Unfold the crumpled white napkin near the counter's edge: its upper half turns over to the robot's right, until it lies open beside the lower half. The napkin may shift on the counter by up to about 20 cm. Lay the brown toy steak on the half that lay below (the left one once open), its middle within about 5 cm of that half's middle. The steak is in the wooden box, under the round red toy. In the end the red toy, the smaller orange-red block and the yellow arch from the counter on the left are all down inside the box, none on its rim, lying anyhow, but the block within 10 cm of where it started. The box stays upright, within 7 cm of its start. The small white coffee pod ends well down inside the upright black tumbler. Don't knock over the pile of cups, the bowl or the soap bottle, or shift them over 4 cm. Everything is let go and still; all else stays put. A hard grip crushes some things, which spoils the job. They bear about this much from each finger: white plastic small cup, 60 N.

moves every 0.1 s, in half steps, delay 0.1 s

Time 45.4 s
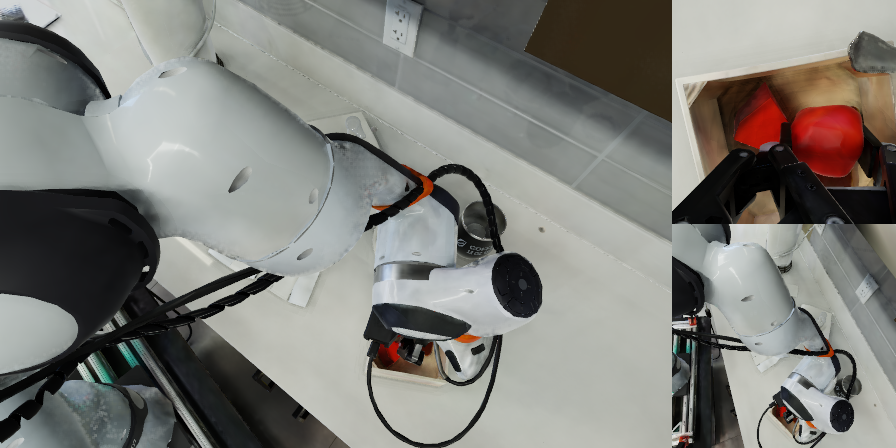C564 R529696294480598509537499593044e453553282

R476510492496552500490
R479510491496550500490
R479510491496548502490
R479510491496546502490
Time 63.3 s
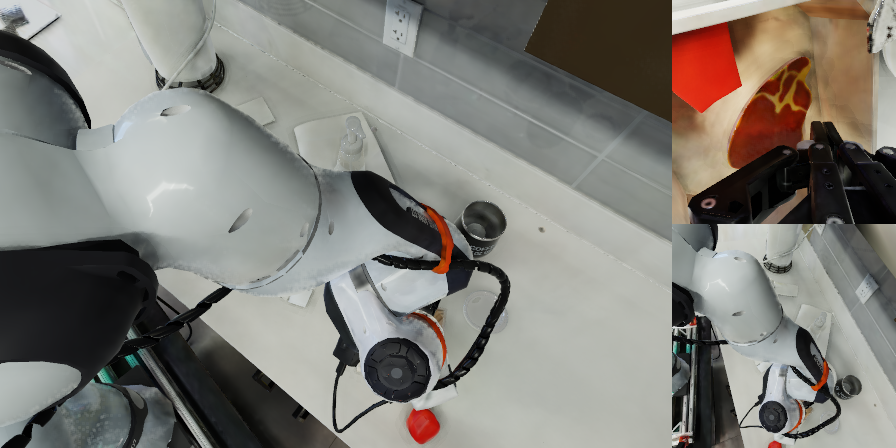C564 R538698298526590536537456582001e454551276

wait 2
R502506502
R504512504
R505518508
R505522508
R505522508
R506522504500500502500
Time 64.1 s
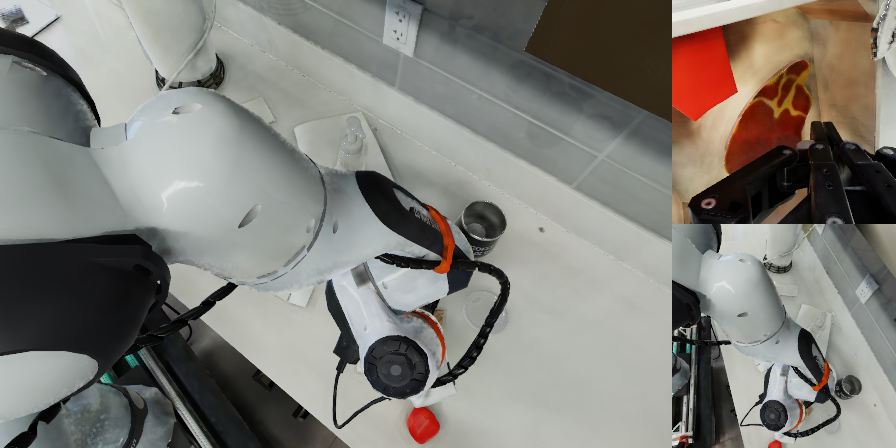C564 R539699299527589536537456582001e455552277

R504516498498500504500
R503510492496500506500
R497510488493500510500
R493508482491500511500
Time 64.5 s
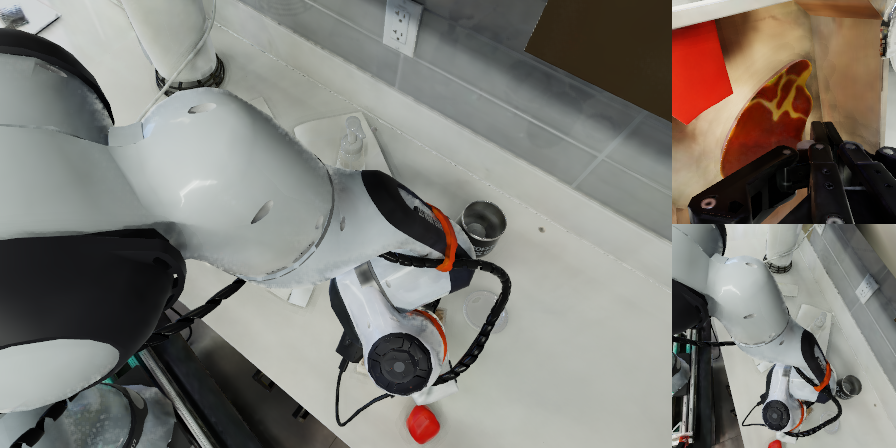C564 R539701300526590535537457582001e456553278

R491508479491502511500
R490508475491502511500
R489504479491502509500
R487498481493502508500
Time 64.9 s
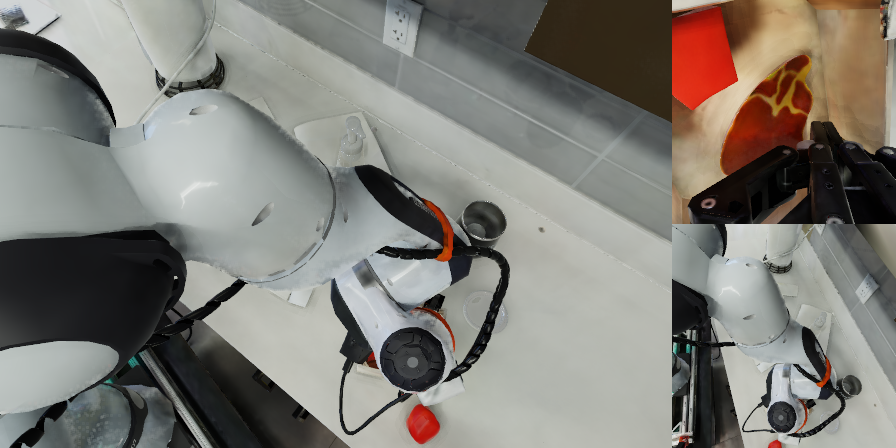C564 R540701298523592533538461584001e456553278

R485490487495502508500
R483484491496502506500
R478482493497502510500
R472480496499504516500
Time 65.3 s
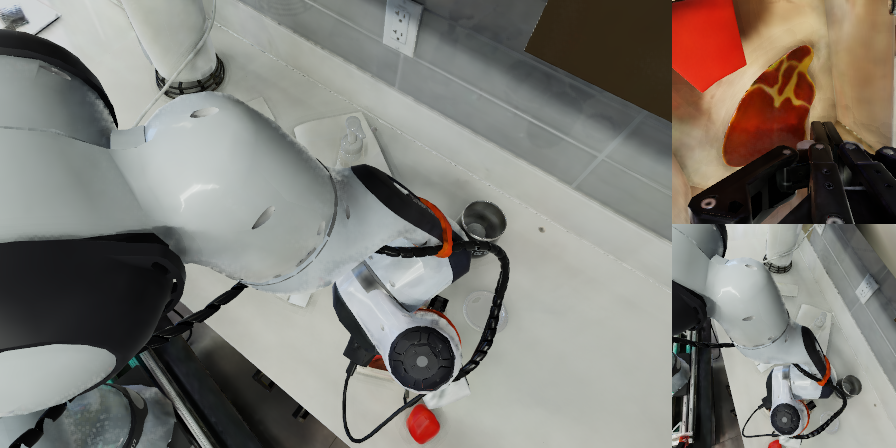C564 R541701296521593530539463584001e456553278

R462476495498506528500
R450474497501510540500
R442476494501512548540
R440478494500514552540
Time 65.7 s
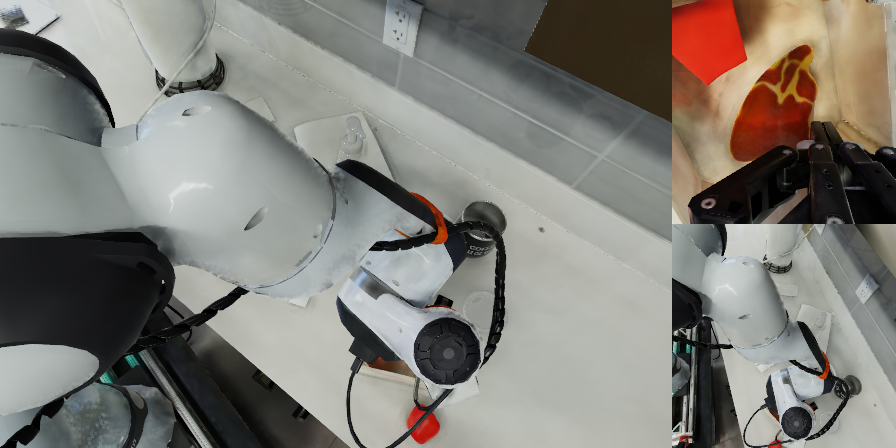C564 R539699295511595528545470584002e455553278

R452480495501510540540
R458486497502510536540
R460492497500510536534
R460496495497510538525
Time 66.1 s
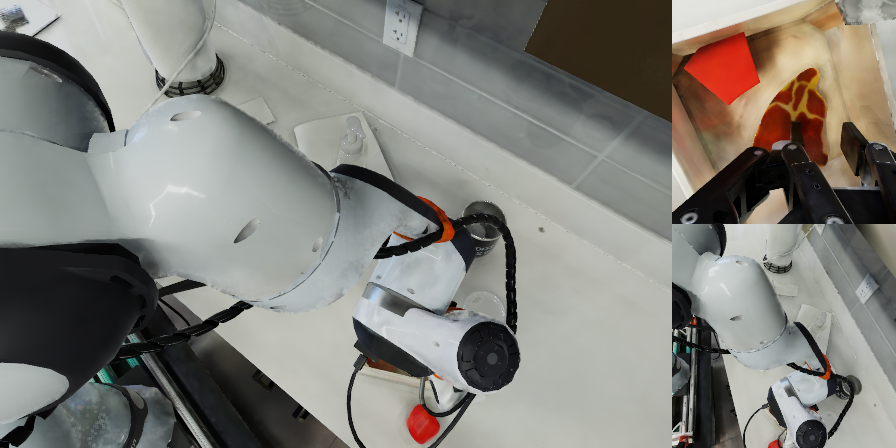C564 R535698294496596528554478581034e455552277

R468498494496506532517
R470504492496506532508
R469506490496506534500
R473506488496506530500
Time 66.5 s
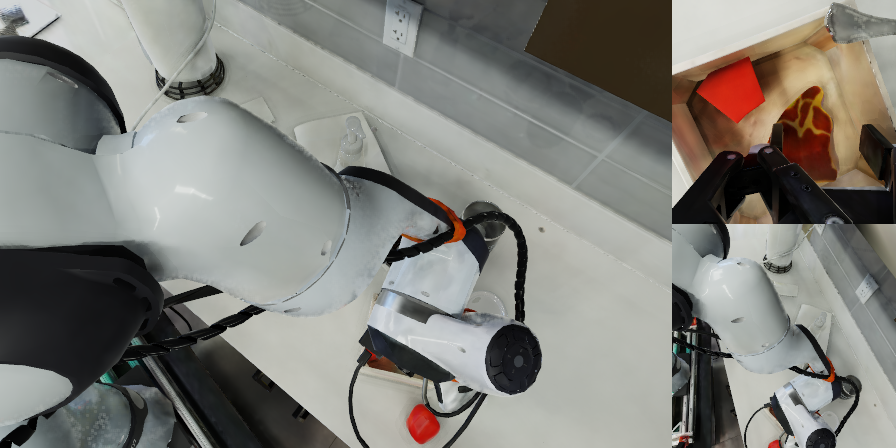C564 R531697294485594529558485580056e456553277

R479504487495504522500
R483502487495504516500
R483498489495502514500
R483496491495502512500
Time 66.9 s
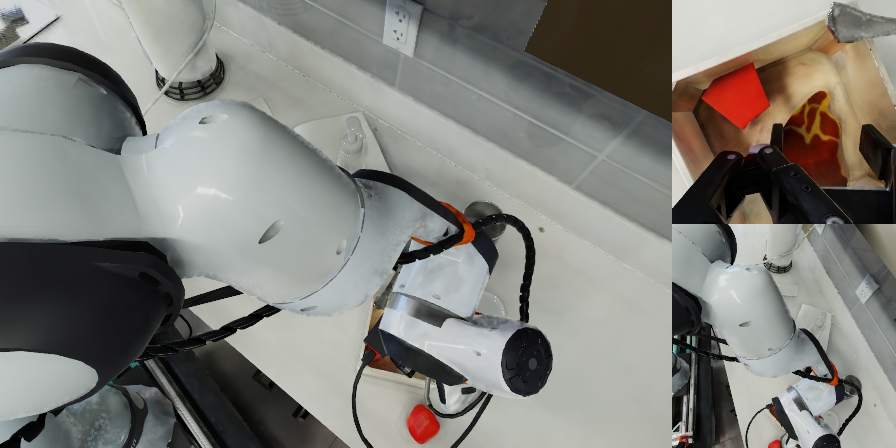C564 R530699294480594529560489579056e458554278

R483494491497502512500
R486496493497502510500
R490496495498502506500
R494498498
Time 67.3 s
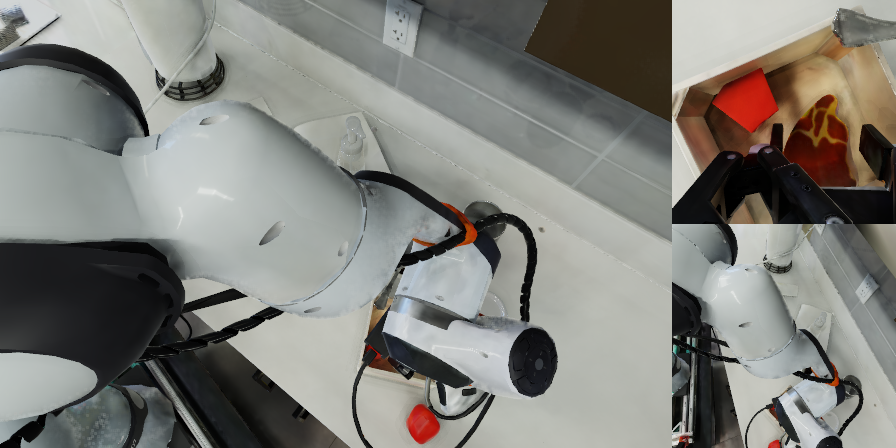C564 R529698293476593528561492579056e458554278

hold
hold
hold
hold
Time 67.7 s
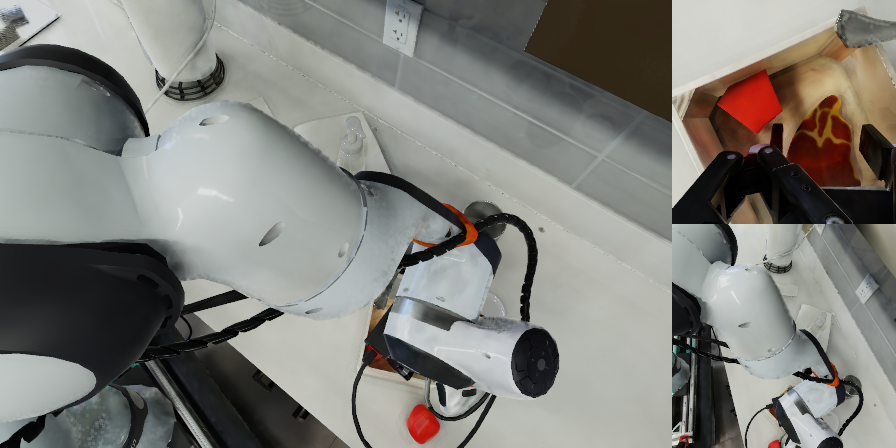C564 R528698293475593528562493578056e458554278

R497500508504500500500
R495502512510502501500
R497506512510502501500
R499510512510502501500
R499516508510502501500
R502518506508500499500
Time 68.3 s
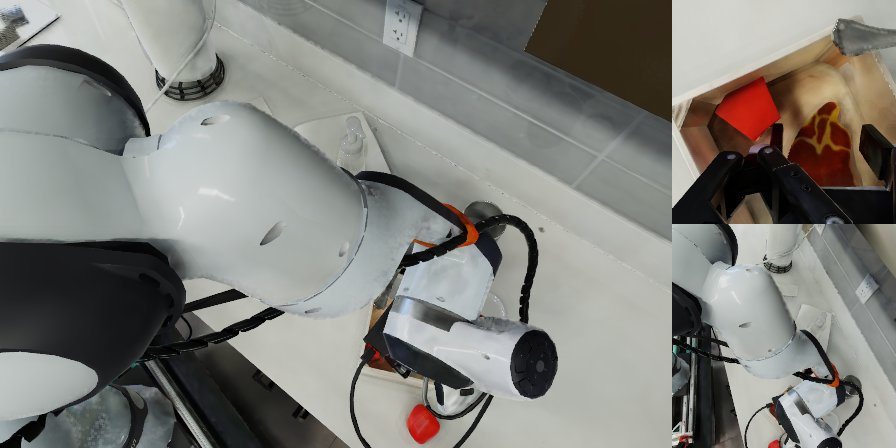C564 R527698294474592529563493577056e459555278

R504520504508500499500
R506522504508500499500
R508522507506500496500
R510522505506500496500
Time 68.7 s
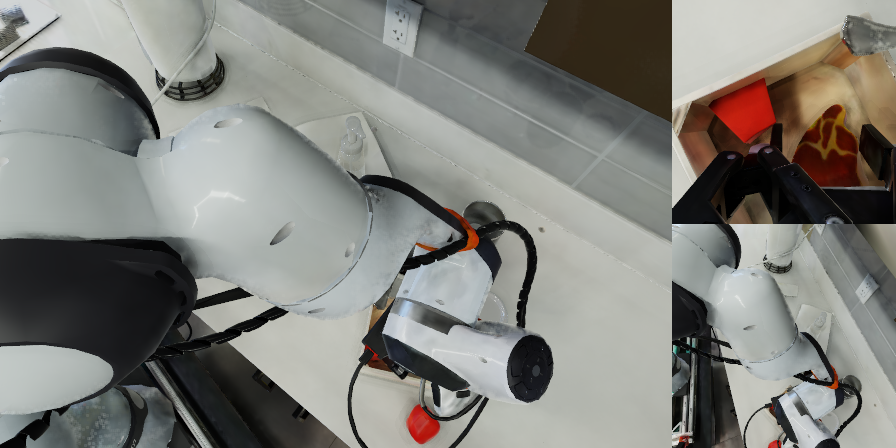C564 R527700294473592530563493577056e460556279

R510518507506498496500
R512514505506498496500
R512510505506500494500
R510508503506500494500
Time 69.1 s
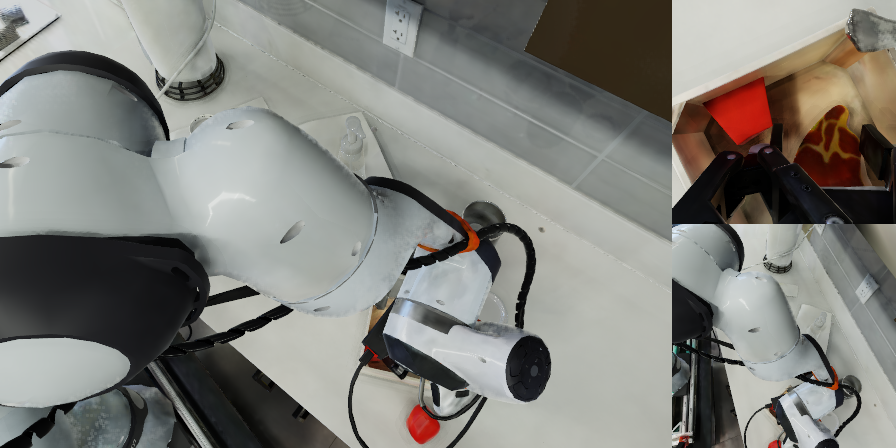C564 R527702294473591530563493577056e461557279

R508508503506500496500
R508508503506500496500
R508506501
R506506500
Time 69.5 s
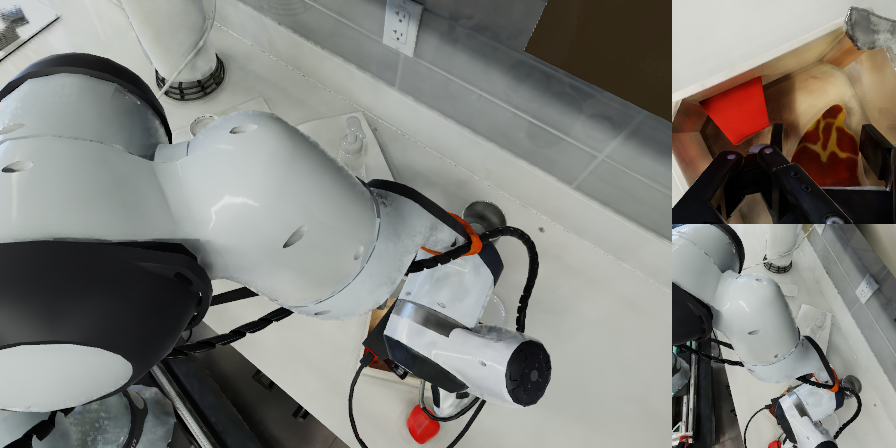C564 R527702294473591532563491577056e461557279

R506506500
R504506500
hold
hold
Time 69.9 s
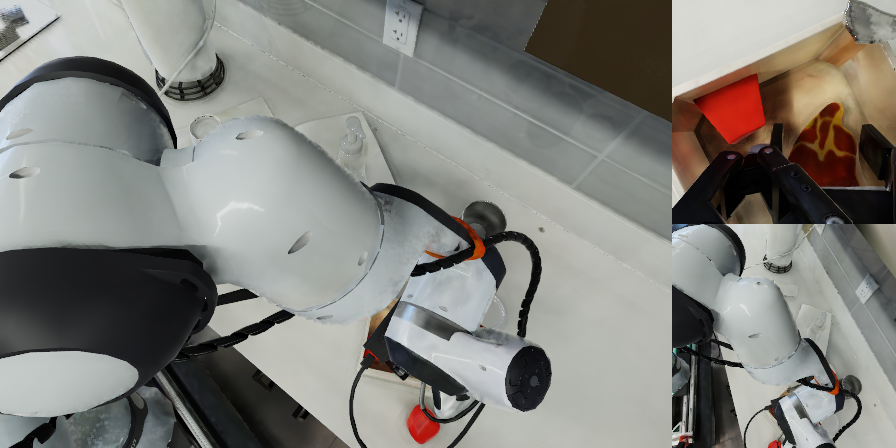C564 R528703294474591533563490577056e462557279

hold
hold
hold
R498502498498500500460
R498502498498500500460
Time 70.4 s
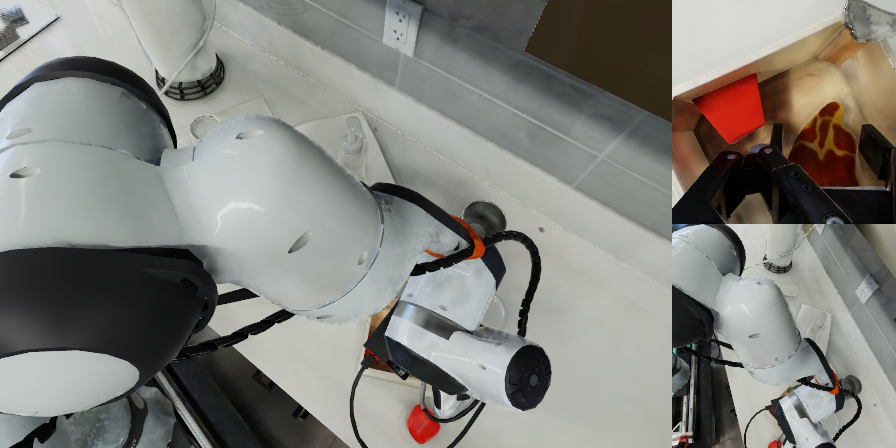C564 R528703294475591533563490577054e462557279

R498502500498500500460
R498502500498500500460
R498502500498500500460
R498502500498500500460
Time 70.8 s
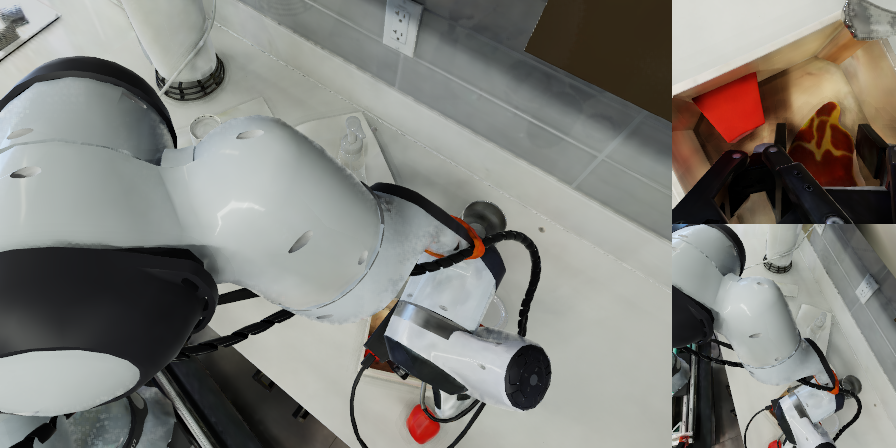C564 R528703294475591533563490577051e462557279

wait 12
R498468500500496500490
R496434500500494500490
R496394500500490500490
R494358502500488500490
R480334499502488502490
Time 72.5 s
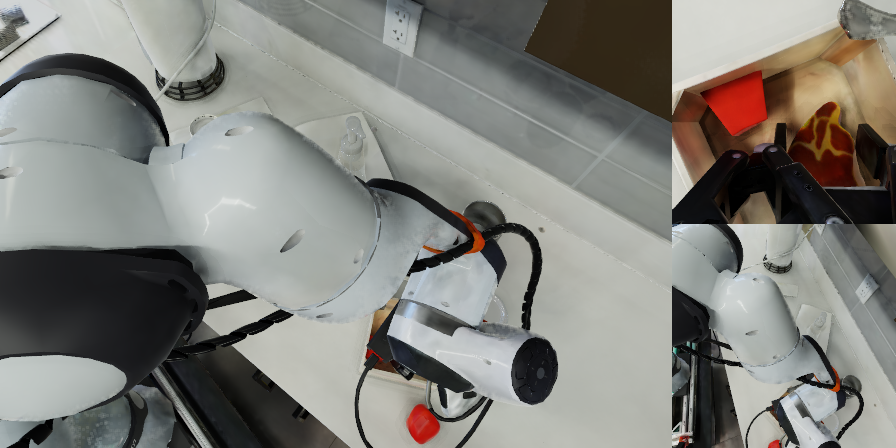C564 R529699294475592530560490580051e460555277

R462328493504488504490
R433362477504488506490
R406398464504488506490
R385432454504490506490
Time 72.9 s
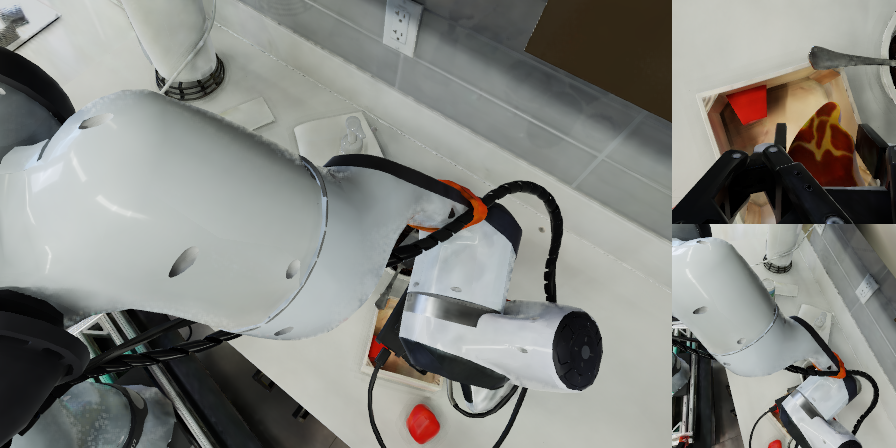C564 R529680292474592528553490584051e450547270

R396454465504492506490
R394462471504494506490
R392464471504494504490
R384466468504492502490
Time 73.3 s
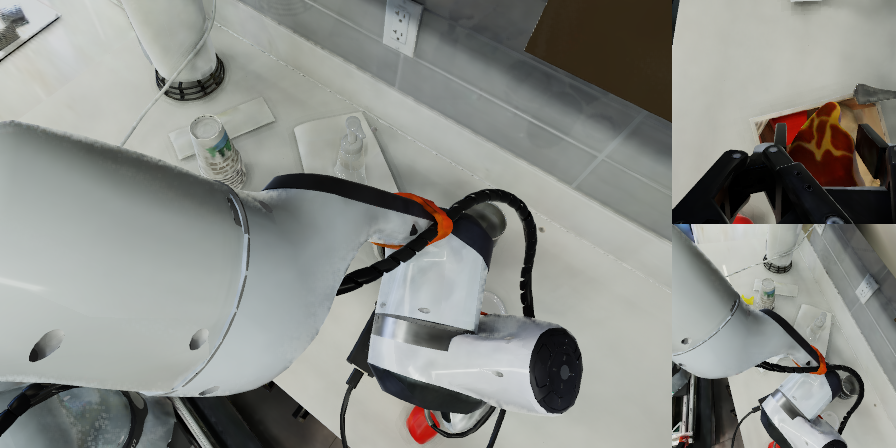C564 R518676287470592526549491587051e442542262

R401466475504496500490
R400468493504496500490
R395472509504494498490
R386478518504492498490
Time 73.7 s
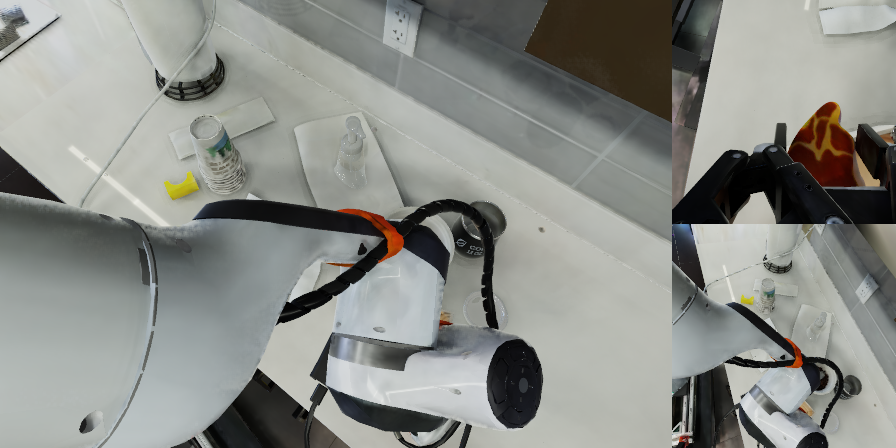C564 R506674283468591525546492589051e434540255

R406480520504494498490
R411482536504492498490
R418486553502490498490
R415490566502488498490
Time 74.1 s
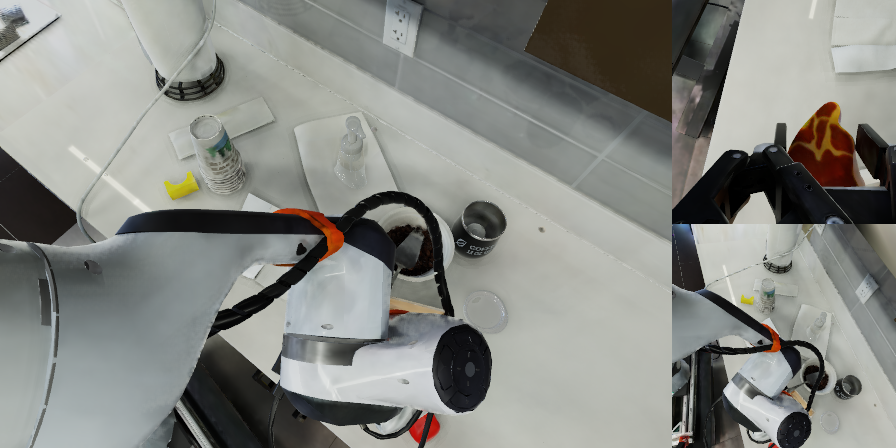C564 R495674286467591525542491590051e426538249

R430492555500490498490
R432494558502492498490
R434494562502492498490
R429494573504492500490
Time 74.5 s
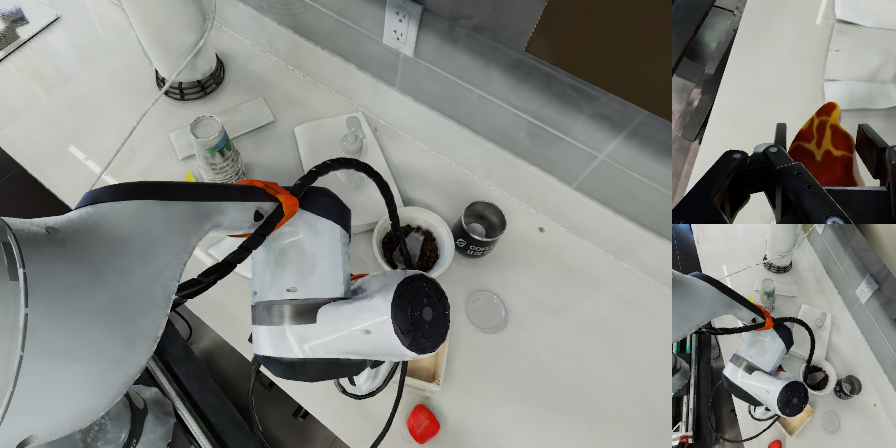C564 R487675295466591521535491593051e423538248

R438492562
R438492564504496500490
R435492566504496500490
R431494575504496500490
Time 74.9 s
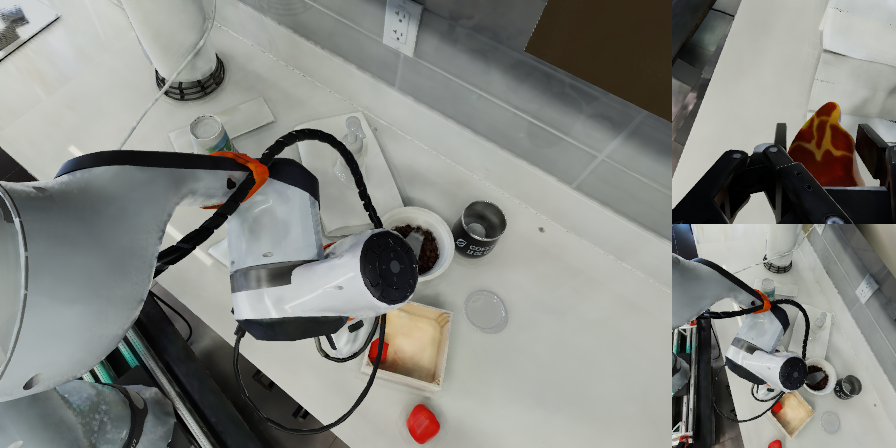C564 R480677305465591520530491595051e423538250

R440492560
R438494562502496500490
R438496562502494500490
R433498572502494502490
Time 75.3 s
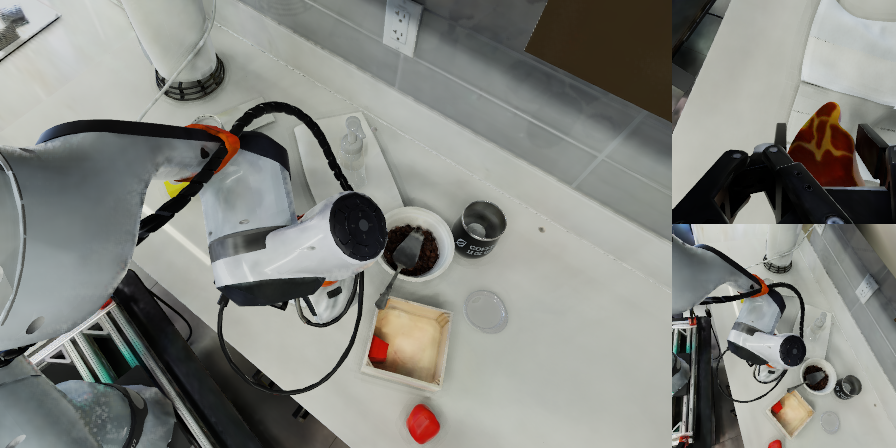C564 R472677315464592519527491596051e422538252

R444500556
R444504558500496502490
R444506560500494502490
R439506570500494502490
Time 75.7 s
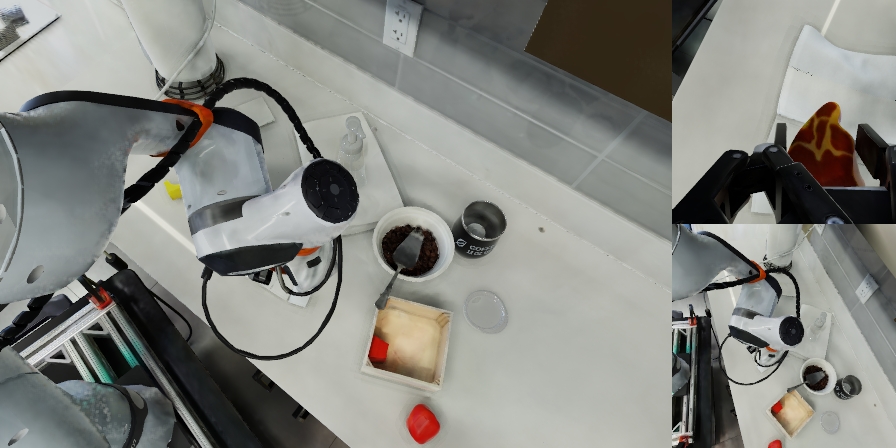C564 R464678324464591518522490597051e422538255

R450502559
R454510561500496502490
R458514559500494502490
R460518557500494502490
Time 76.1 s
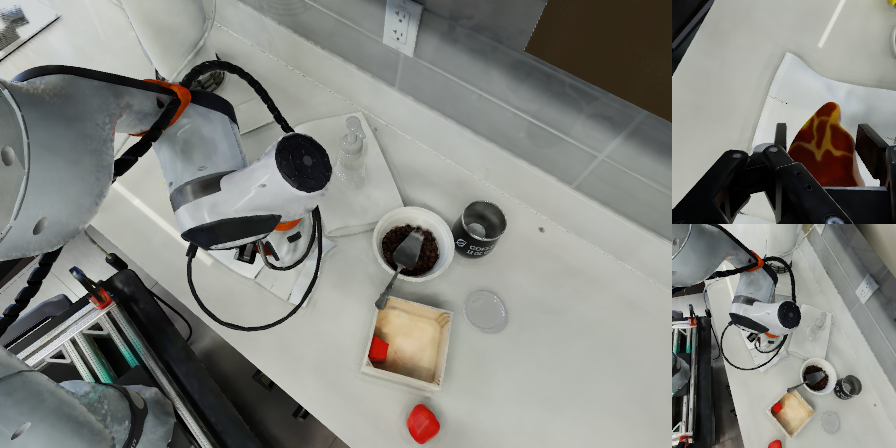C564 R457680333463591517519490598051e423538259

R464518554500494502490
R475512538
R486516525
R493518516
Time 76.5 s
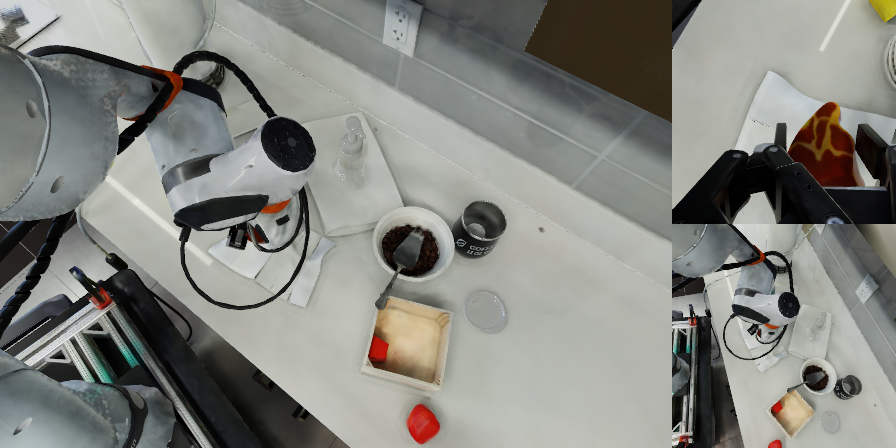C564 R452684339463592515516490598051e424539266

R495518512
R493516512
R493514512
R493512514
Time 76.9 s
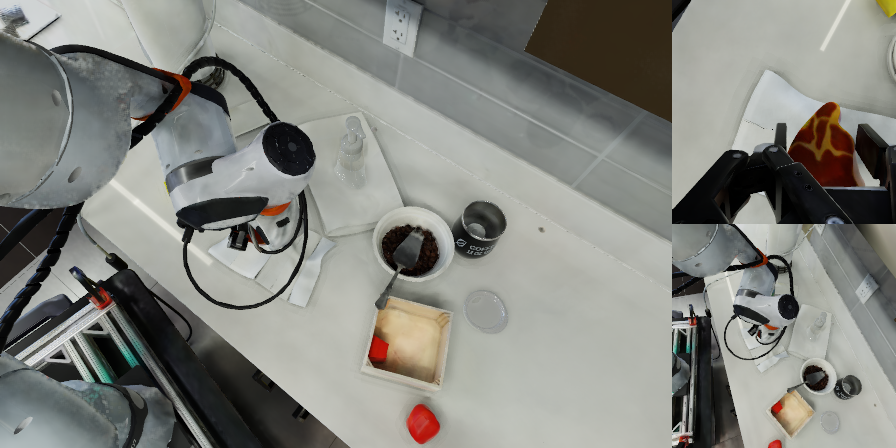C564 R452688340463592515517491598051e426540270

R493510512
R493510512
R493506512
R493500510
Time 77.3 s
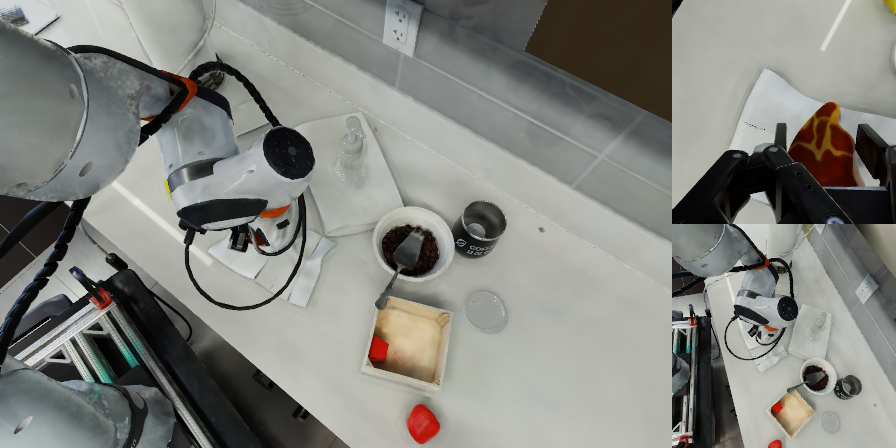C564 R451690341463592515517491598051e427541273

R495494510
R495490510
R495490508
R495490508
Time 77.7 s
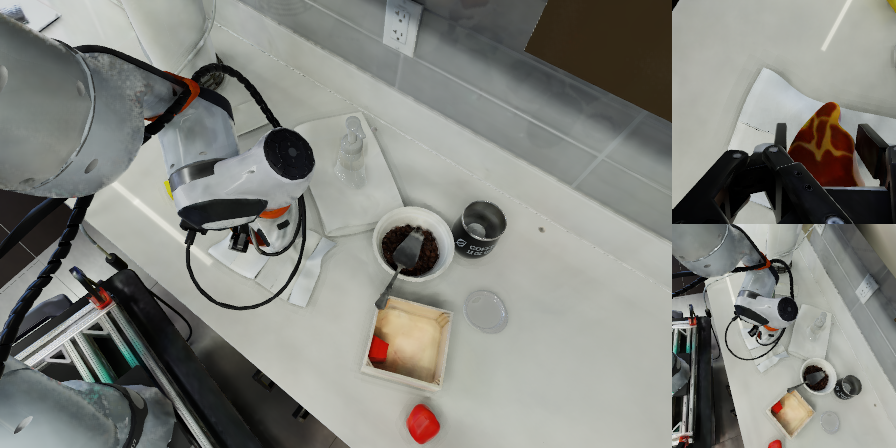C564 R451691341463592515516491598051e427541274

R496490506
R496490504
R498492500
R498492498
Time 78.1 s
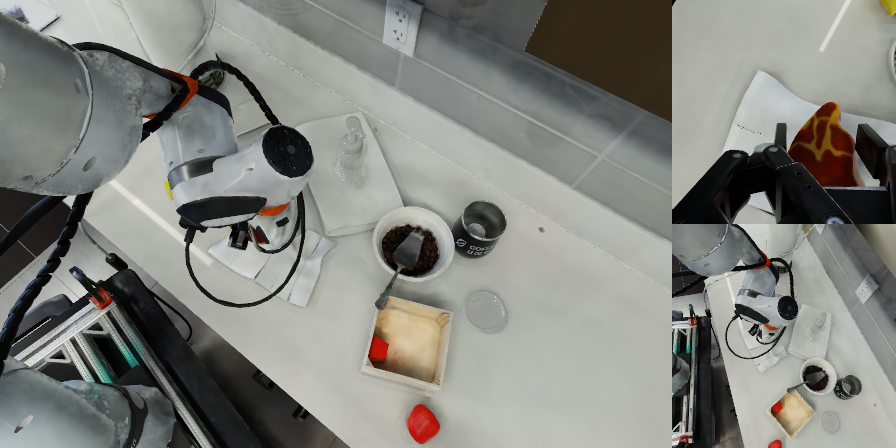C564 R451691342462591515516490598051e427541274

R498494498
R498494498
R496494498
R494494498
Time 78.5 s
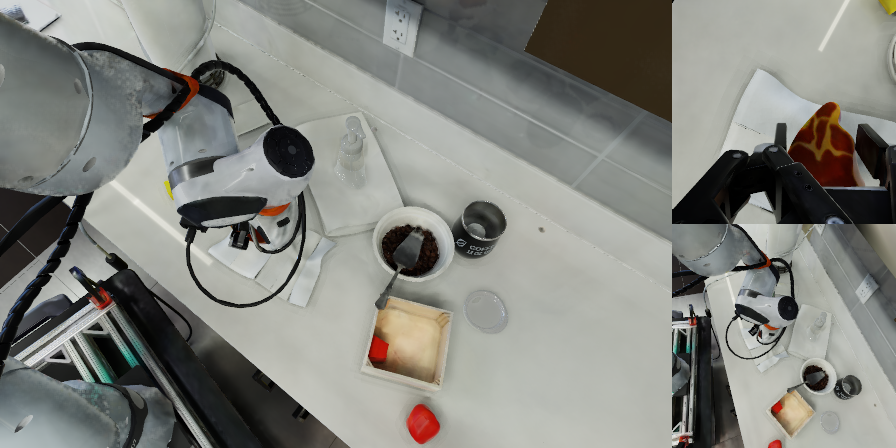C564 R451691342463591516516490598051e427541274

R494496498
R494498496
R496500496
R496500496
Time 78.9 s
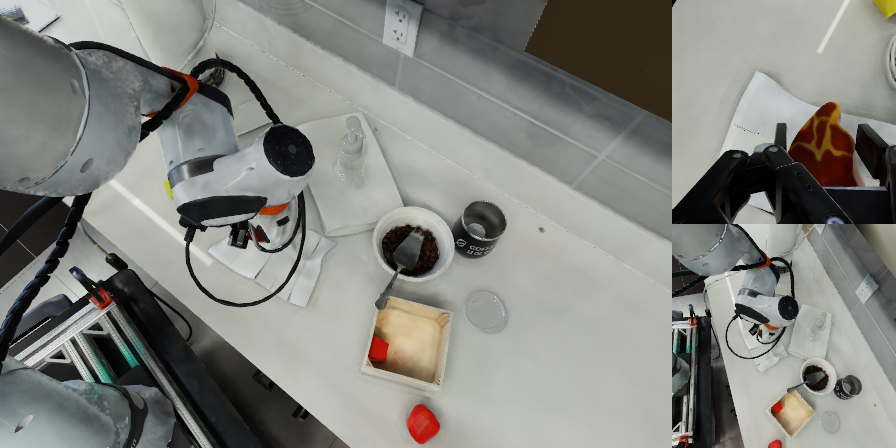C564 R451690342462591516516489598051e427541273

R498500496
R498500496
hold
hold
hold
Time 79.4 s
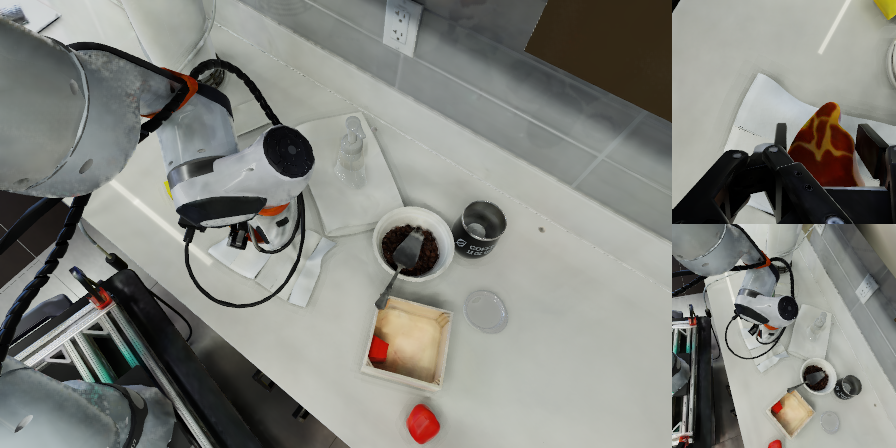C564 R450690342462591516516490598051e427541273

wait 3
R500514500
R500526502
R500534502
R502542504
R504544506
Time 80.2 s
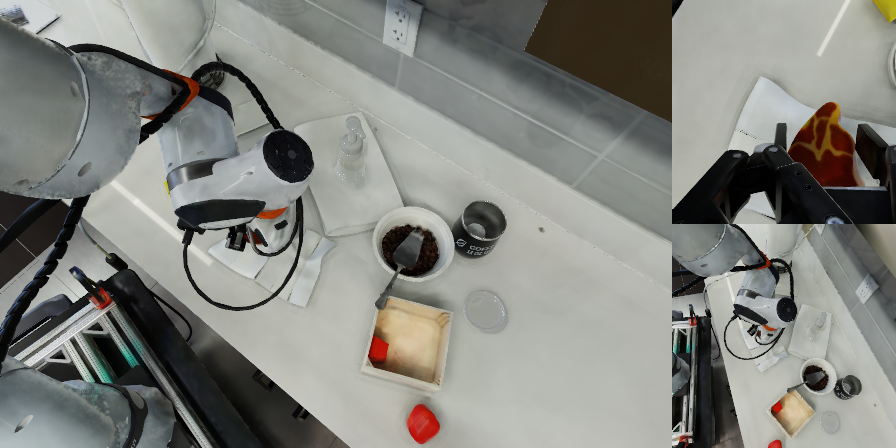C564 R450691342461590516517489598051e427541273

R505540508
R507538511
R509538513
R509538515
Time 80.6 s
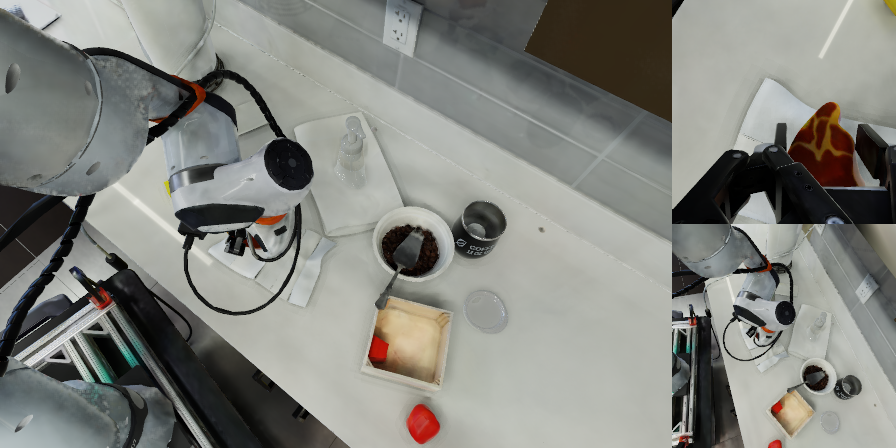C564 R449694341460590516517490598051e428542276

R511540515
R511536517
R513530517
R513526517
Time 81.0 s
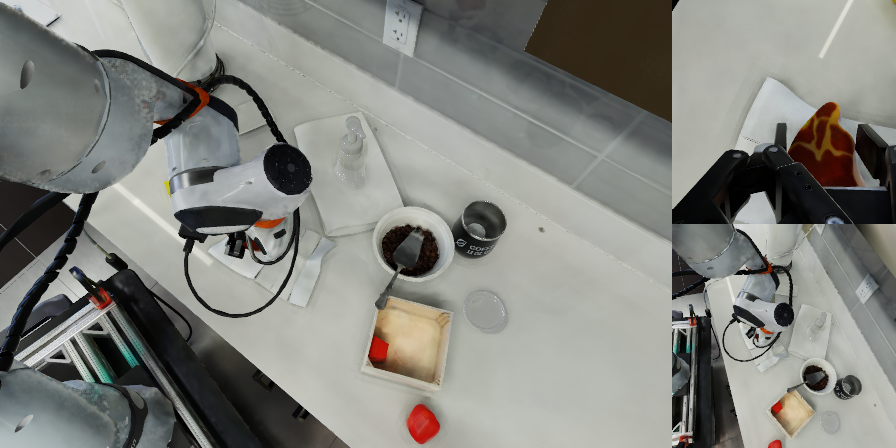C564 R448696341460590516517490598051e428542278

R513522517498498496514
R513522517500500496514
R513522515500500496514
R511520513498500496507
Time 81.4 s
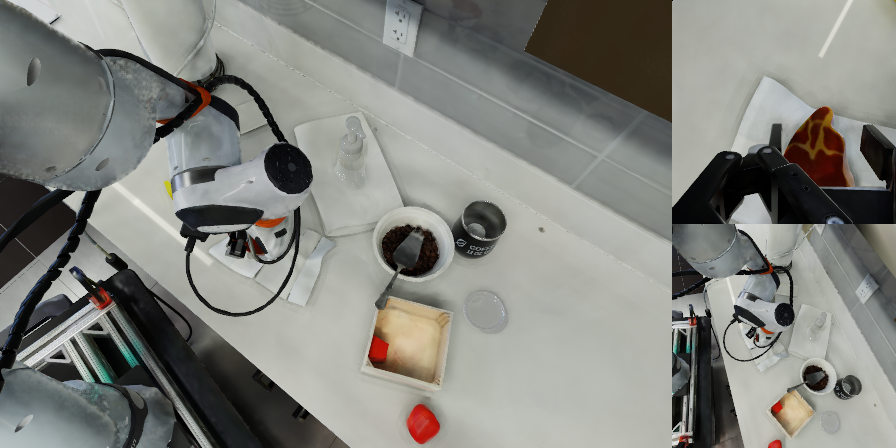C564 R449697341461590516517490598061e429543279

R508516507
R504510504
R502502500
R502498500
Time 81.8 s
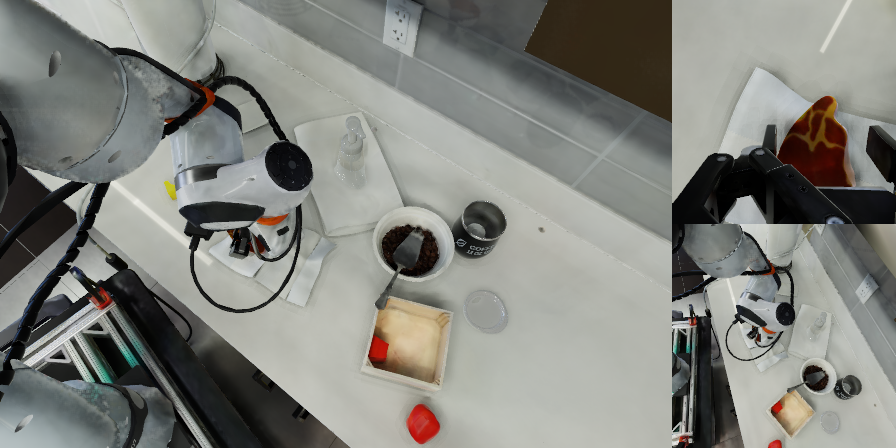C564 R450700343462591515516490598065e430544282

R500494498
R500494498
R500494498
R500494498
R500494498
R500494498
R500494498
R500494498
R500494498
R498496496
R498498496
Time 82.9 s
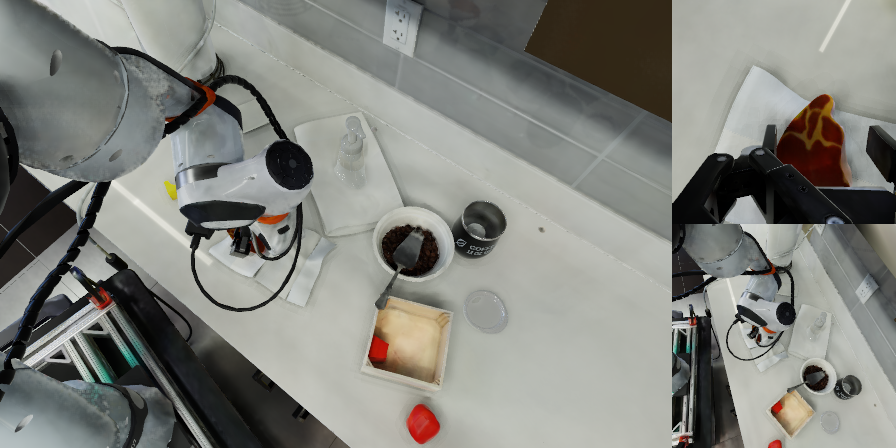C564 R450699343462591516516490598065e430544283

R496500494
R496500494
R496500494
R498500496
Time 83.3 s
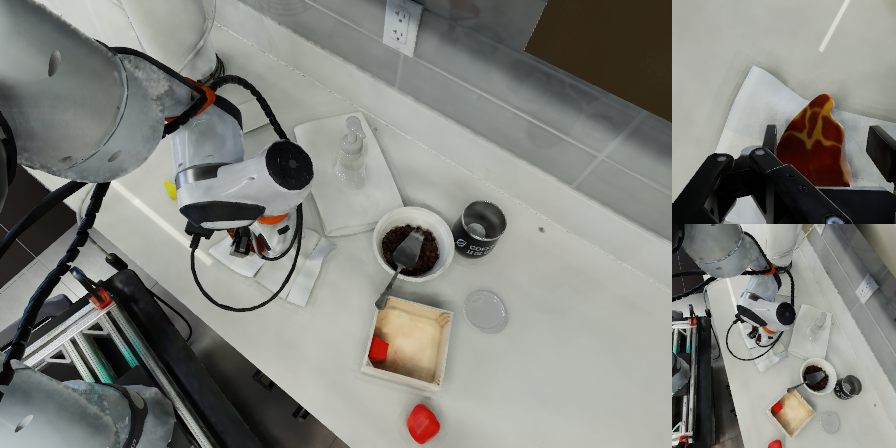C564 R450699343462591516517490598065e430544282

hold
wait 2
R498474500500488494500
R498450500499478486500
R482428505499468478500
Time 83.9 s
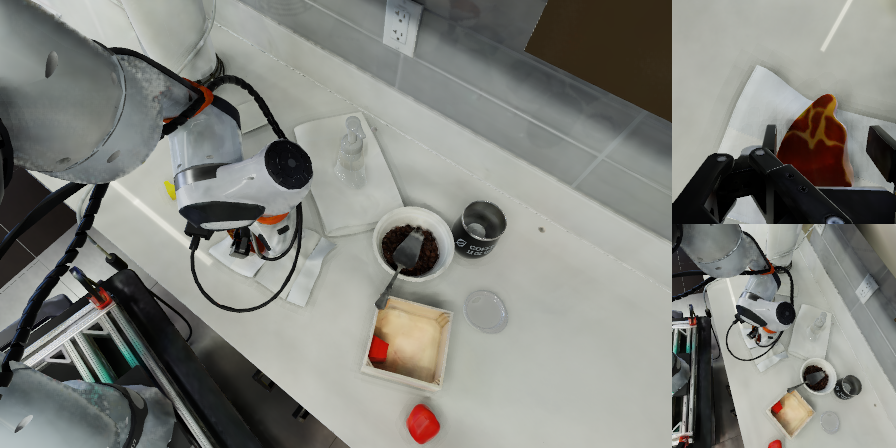C564 R450698342463592514514490599065e429544281

R461414509500462474500
R441428514500458472478
R435448514500456470478
R423470515500456468482
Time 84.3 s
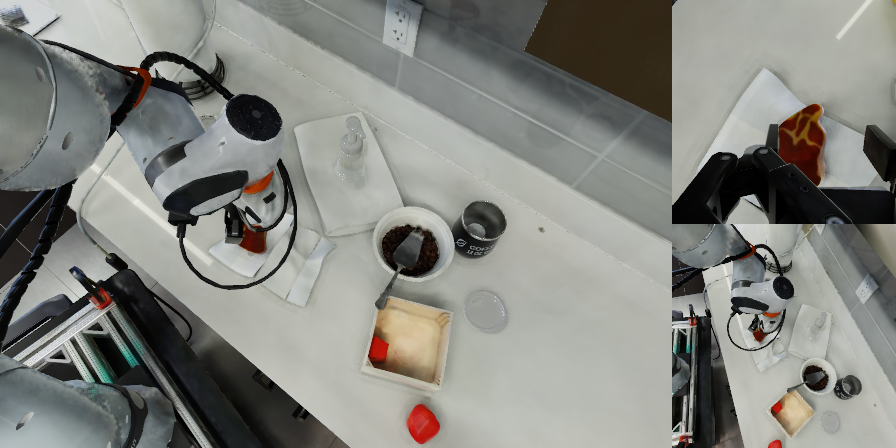C564 R447688344473596506493491599056e423540271

R417484518500456468491
R435494516501468478500
R434496522501468478500
R438494524502464476500
